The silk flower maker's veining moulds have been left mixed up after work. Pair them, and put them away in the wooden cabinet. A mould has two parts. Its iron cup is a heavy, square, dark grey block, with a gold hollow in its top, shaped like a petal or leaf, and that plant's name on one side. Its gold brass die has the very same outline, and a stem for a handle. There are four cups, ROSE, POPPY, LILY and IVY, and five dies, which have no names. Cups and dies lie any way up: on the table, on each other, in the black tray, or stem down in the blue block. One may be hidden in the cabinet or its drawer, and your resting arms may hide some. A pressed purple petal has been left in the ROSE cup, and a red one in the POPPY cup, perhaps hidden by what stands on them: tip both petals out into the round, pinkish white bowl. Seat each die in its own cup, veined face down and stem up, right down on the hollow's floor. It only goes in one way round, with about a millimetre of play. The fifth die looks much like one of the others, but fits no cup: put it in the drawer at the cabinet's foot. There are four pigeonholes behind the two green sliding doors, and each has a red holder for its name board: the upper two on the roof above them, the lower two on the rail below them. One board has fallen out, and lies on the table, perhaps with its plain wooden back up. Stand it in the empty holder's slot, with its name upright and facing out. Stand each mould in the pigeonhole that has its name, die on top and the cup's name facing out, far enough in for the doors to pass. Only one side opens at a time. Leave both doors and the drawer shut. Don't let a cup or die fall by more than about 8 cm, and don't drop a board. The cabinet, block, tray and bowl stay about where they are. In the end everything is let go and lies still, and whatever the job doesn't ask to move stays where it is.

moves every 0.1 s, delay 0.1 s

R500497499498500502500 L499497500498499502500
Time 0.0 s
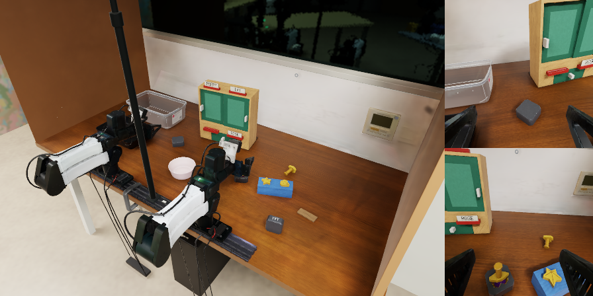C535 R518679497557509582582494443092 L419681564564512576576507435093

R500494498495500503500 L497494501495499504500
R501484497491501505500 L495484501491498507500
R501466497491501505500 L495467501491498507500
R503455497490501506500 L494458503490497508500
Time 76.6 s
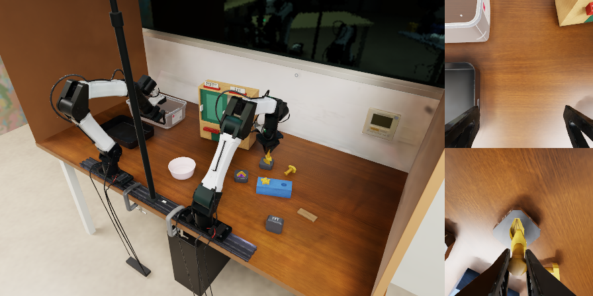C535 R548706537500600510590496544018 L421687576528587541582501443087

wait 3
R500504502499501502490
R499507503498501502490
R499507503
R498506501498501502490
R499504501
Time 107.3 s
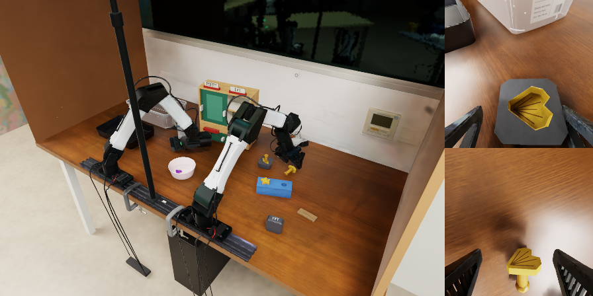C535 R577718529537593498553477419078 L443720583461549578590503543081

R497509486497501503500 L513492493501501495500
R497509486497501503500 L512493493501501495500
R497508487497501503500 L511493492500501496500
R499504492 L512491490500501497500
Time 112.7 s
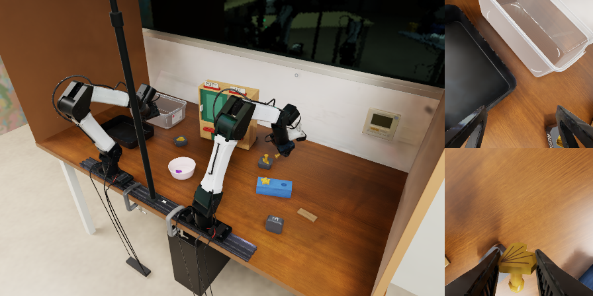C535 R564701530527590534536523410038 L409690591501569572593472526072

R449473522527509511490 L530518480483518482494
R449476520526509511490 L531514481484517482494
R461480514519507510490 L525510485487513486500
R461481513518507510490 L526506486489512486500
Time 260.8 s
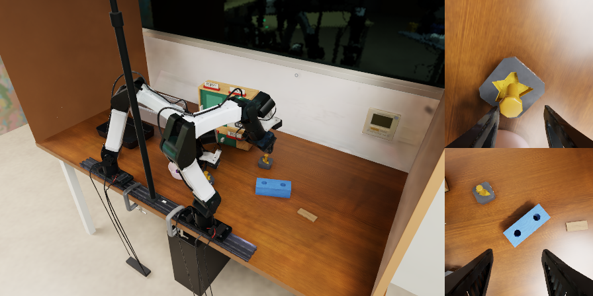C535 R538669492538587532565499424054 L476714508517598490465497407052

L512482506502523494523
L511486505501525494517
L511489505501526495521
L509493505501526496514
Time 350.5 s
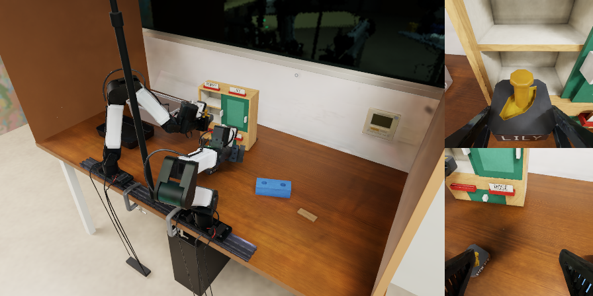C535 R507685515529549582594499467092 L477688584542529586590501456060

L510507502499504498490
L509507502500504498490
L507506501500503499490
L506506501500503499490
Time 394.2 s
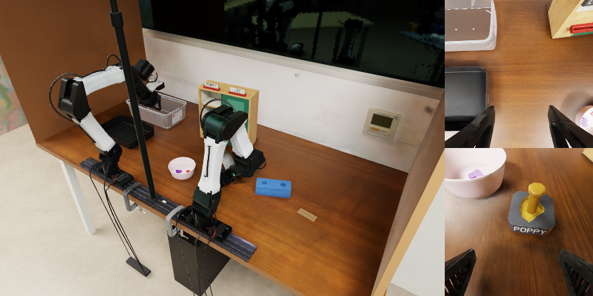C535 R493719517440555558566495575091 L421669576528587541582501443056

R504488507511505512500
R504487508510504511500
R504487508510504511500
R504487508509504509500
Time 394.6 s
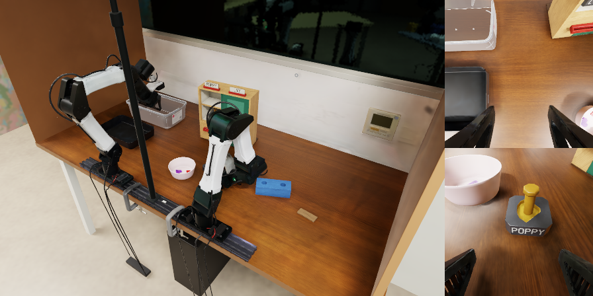C535 R493720517437544564570497571091 L421669576528587541582501443056

R504487507508504508500
R505486507507503507500
R505487506506503507500
R505488507506503506500
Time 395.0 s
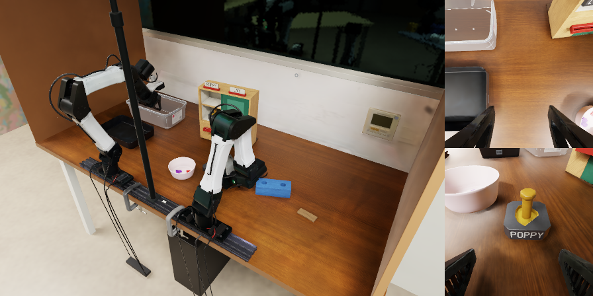C535 R492720518436537568573499569091 L421669576528587541582501443056

R505488506506503505500
R505488505505502504500
R506488505504501503500
R507489506504501501500
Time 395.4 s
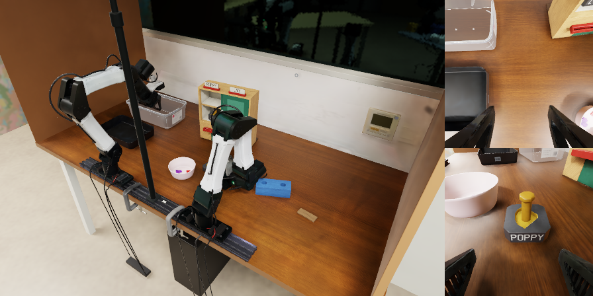C535 R491720518436533570574502567091 L421669576528587541582501443056

R508489506505501500500
R507490506504501500500
R507492506504500499500
R506493506504500498500
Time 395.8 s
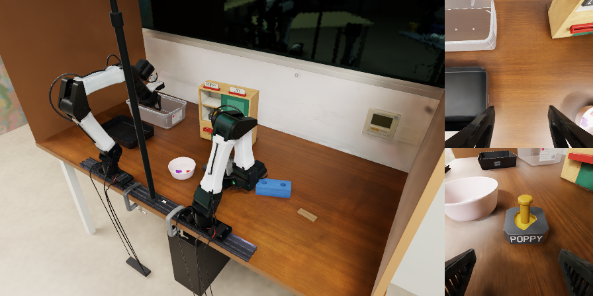C535 R492718518436530571575503567091 L421669576528587541582501443056

R505495505503500497500
R503497503
R503497503
R502498502
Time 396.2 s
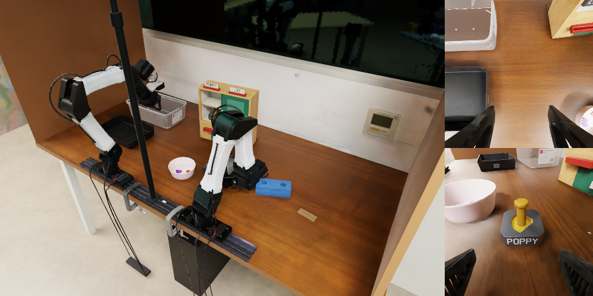C535 R493717519436529571575502567091 L421669576528587541582501443056

R501499501
hold
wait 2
R497502503
R494502506500499500500
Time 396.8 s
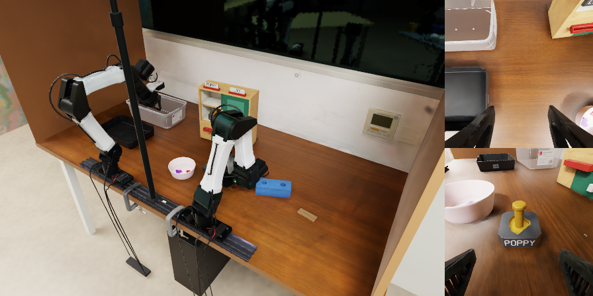C535 R494717520437529572575498566091 L421669576528587541582501443056

R488505507497499502500
R482509508495498504500
R480513506492499506500
R479517502490500508500
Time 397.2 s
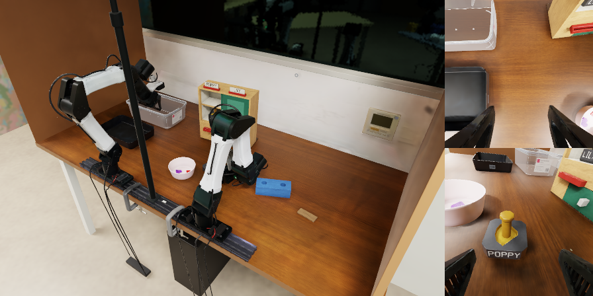C535 R493714527437527573573487567091 L421669576528587541582501443056

R482519496488501509500
R483519494488501509500
R484518495489501508500
R483518496490500507500
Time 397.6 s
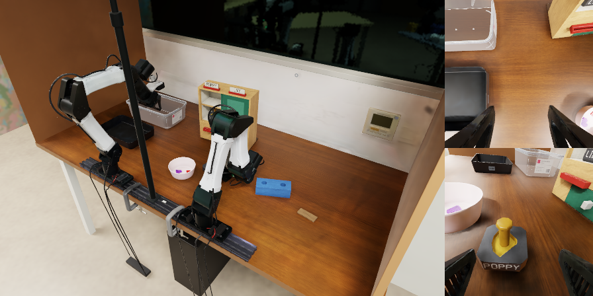C535 R491715529437527573573489567091 L421669576528587541582501443056

R484518494490500507500
R484518494490501506500
R484519496491501505500
R485520495490501505500
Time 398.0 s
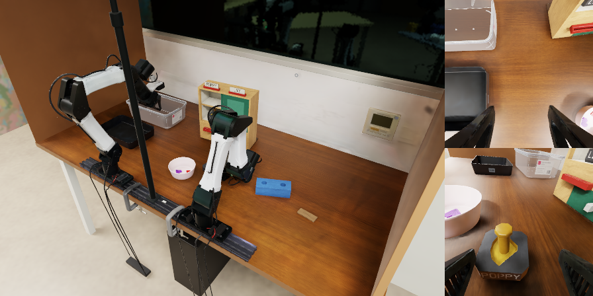C535 R489715531436525573573489568091 L421669576528587541582501443056

R487521492489501506500
R489520491489501504500
R490520491490501503500
R490519491491501503500
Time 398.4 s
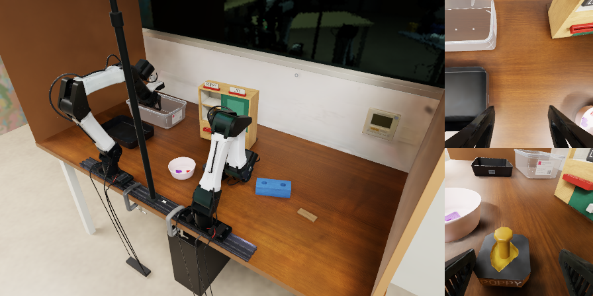C535 R489715531436525573573492567091 L421669576528587541582501443056

R490519491491500503500
R490518491492500503500
R495510494496500501500
hold
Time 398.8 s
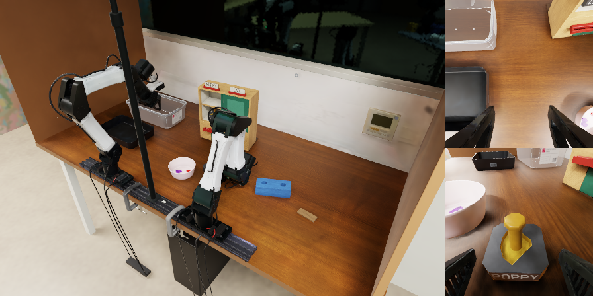C535 R486720529436530571574501567091 L421669576528587541582501443056

R501497501
R500497501
R500497501
R500497500
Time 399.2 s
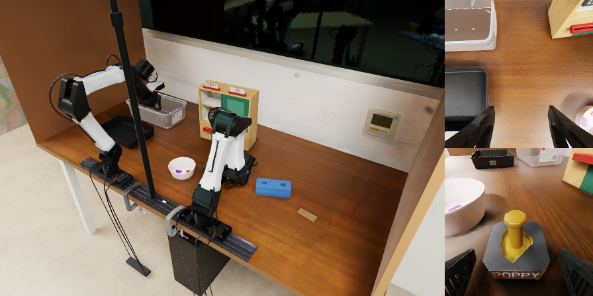C535 R486721529436530571574500567091 L421669576528587541582501443056

R500498500
R500498500
R500498500
R500498500
R500498500
R500498500501500500460
R500498500501500500460
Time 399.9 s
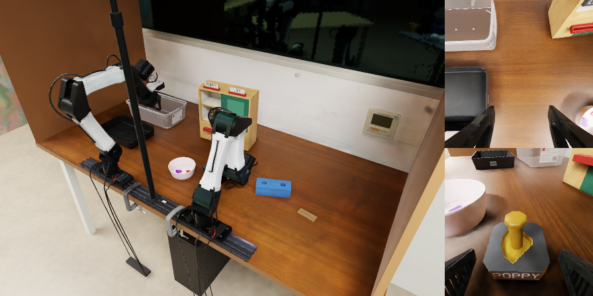C535 R486721529436530571574500567081 L421669576528587541582501443056

R500499500500500500460
R500499500500500500460
R500499500500500500460
R500499500500500500460
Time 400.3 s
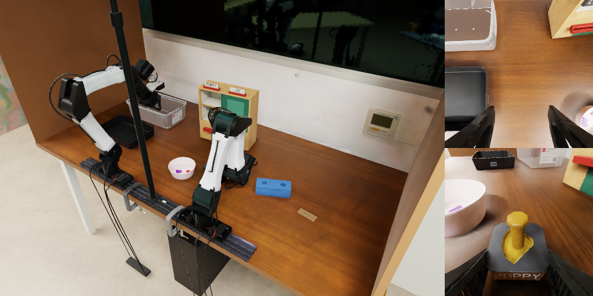C535 R486720529436529571574500567060 L421669576528587541582501443056

R500489501
R500478501501499501490
R501470502501500499490
R501463504504500497490
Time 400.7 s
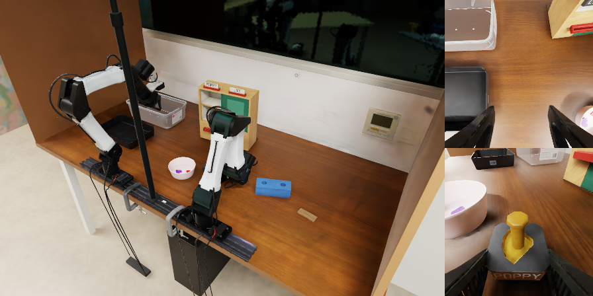C535 R486720528437533570575504566060 L421669576528587541582501443056

R502462511505502492490
R502464517505503489490
R501467524503507486490
R502469530502511485490
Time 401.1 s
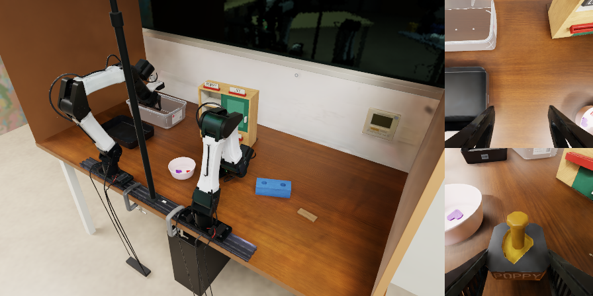C535 R487714530446544572579497561060 L421669576528587541582501443056

R503467537503515486490
R506464541505518487490
R507457545508521488490
R510448550512524488490
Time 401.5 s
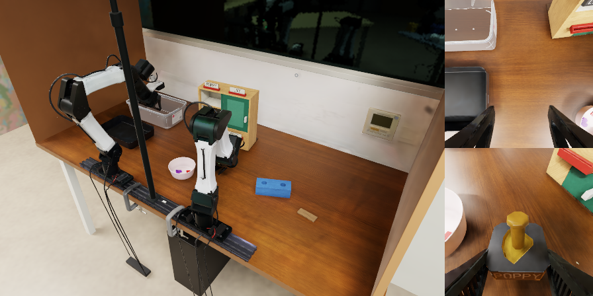C535 R485713535461555574584489553060 L421669576528587541582501443056

R510438554517526490490
R512440547518520493490
R513433549520521494490
R513437541519516496490
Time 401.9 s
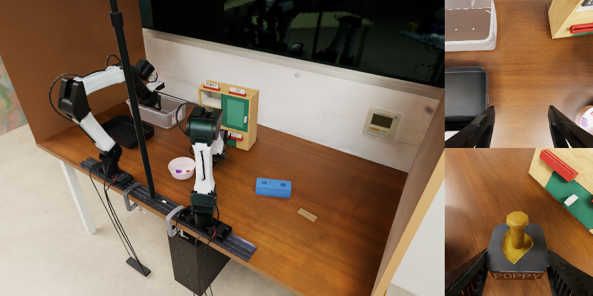C535 R484710542480558579590479538060 L421669576528587541582501443056

R507427545523519496490
R507430540523515497490
R508433536522511498490
R508426540524515498490
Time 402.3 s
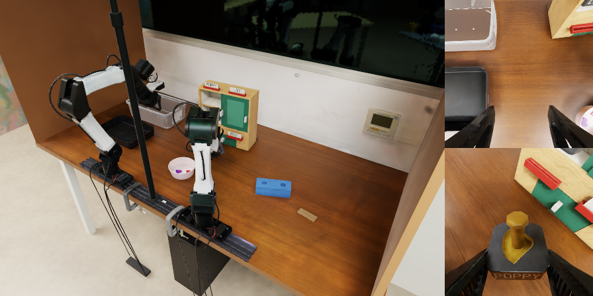C535 R483707546492556583593474527060 L421669576528587541582501443056

R507429537523513498490
R506431535522511499490
R503425536524514501490
R504430533523513501490
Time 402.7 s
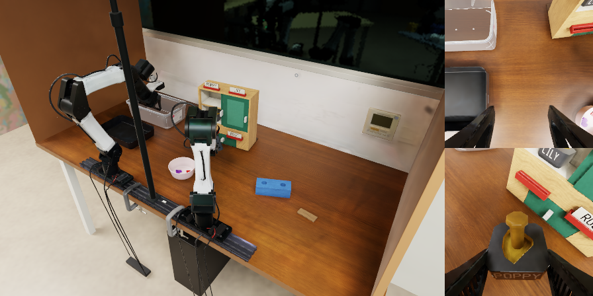C535 R483703550499552585594471519060 L421669576528587541582501443056

R504431532522511501490
R503424535525515501490
R505428532524514501490
R505432530522511501490
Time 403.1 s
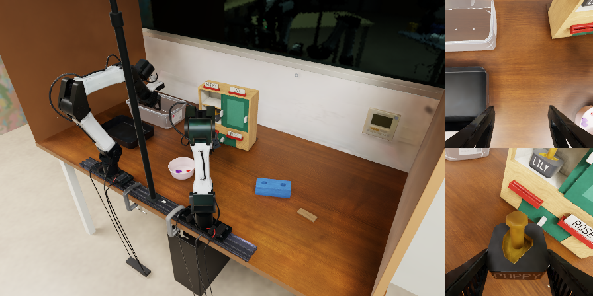C535 R481699552505547588595469510060 L421669576528587541582501443056

R503429530524515504490
R498423531527520505490
R498426530526518505490
R498425529528520507490
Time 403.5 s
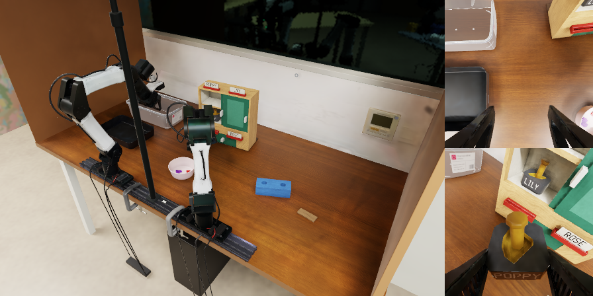C535 R478693556512539591595469500060 L421669576528587541582501443056

R500428525528523509490
R497429523529526511490
R494428520530526514490
R496431518531526516490
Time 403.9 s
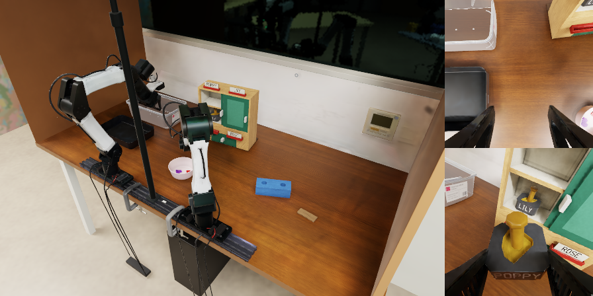C535 R473685561523526594595474484060 L421669576528587541582501443056

R498435515531527517490
R507445518526524515490
R514453519521520512490
R517456519519516510490
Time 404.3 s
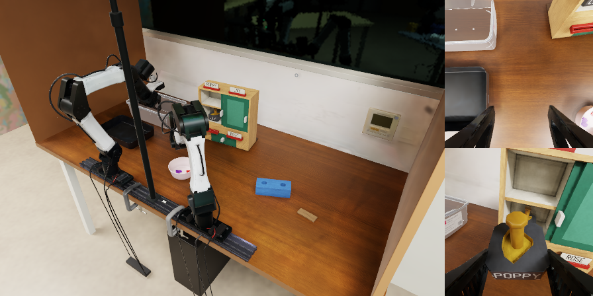C535 R469679565537513592593485465060 L421669576528587541582501443056

R515456518518512509490
R515455517517509508490
R515455516516508507490
R514454517516508507490
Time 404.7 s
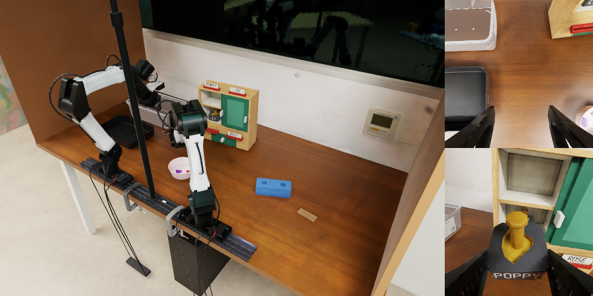C535 R471679568541512590591488460060 L421669576528587541582501443056

R512455518516507507490
R511455518515506507490
R510456515515505506490
R509456513515505506490
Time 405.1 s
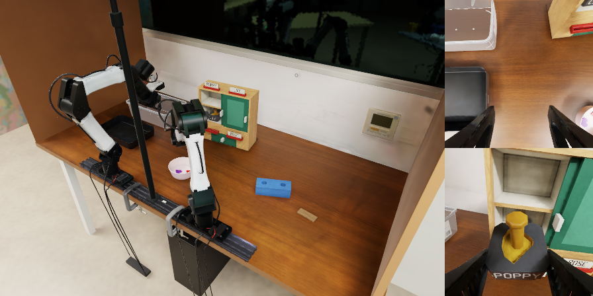C535 R473679571543512590590489458060 L421669576528587541582501443056

R507457511515505506490
R506455511515505506490
R506454511515505506490
R507454511516505506490
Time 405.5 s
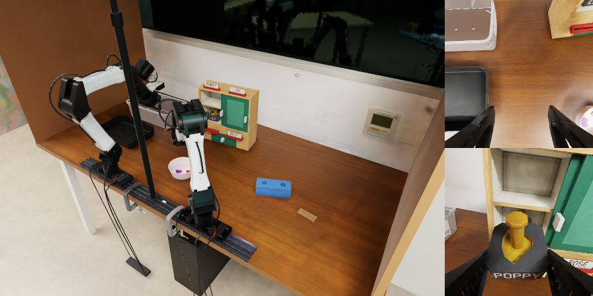C535 R473679571543512590590489458060 L421669576528587541582501443056

R507459508514505505490
R506471505509505504490
R504484501504503502490
R502491499
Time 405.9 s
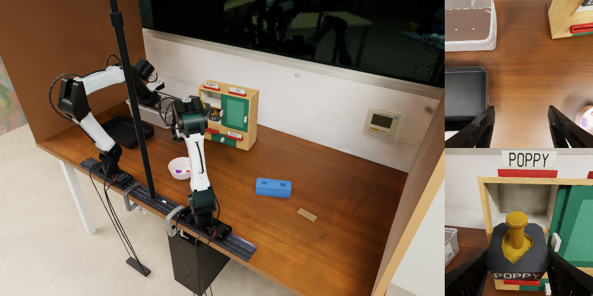C535 R475670574546503589589499454060 L421669576528587541582501443056

R500493499
R500493499
R499493500
R500493500
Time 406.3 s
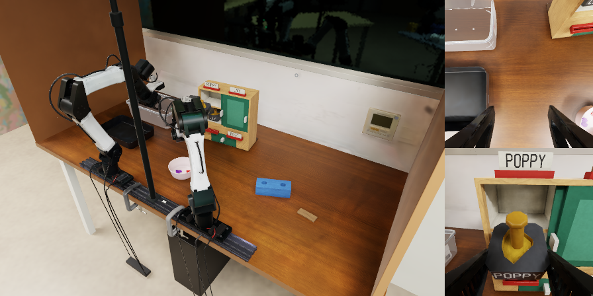C535 R475670574547504588588498453060 L421669576528587541582501443056

R499493500
R499493500
R499493500
R499494500
R499496500
hold
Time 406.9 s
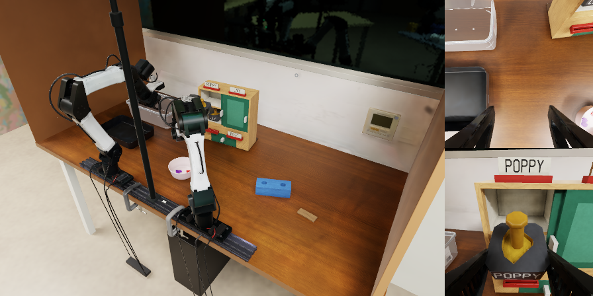C535 R475668574547503588588499453060 L421669576528587541582501443056

hold
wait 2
R503500507
R508500514
R511500521
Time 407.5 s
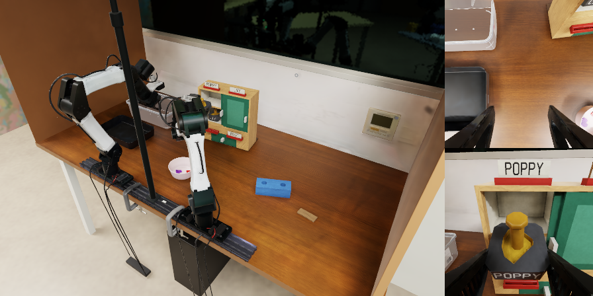C535 R476667575547502588588500453060 L421669576528587541582501443056

R511505524
R509515524496499500490
R506525524494498500490
R502531520493497499490
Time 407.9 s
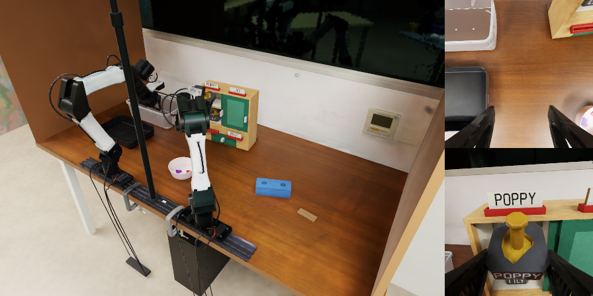C535 R481660580548498588588504452061 L421669576528587541582501443056

R501534518493498499490
R503536517494498499490
R501536513494499499490
R499534511495499499490
